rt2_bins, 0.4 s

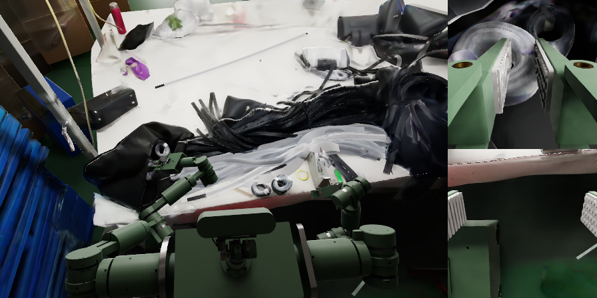R 318 -435 138, 29 1 -96, -2 -100 -2, 85. L 563 348 94, 33 75 -58, 91 -41 0, 18. Camera -124 30 1277, 54 -3 -84, -7 -100 -1

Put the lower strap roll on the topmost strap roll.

0 128 128 128 128 128 128 0 139 59 141 115 132 71 255
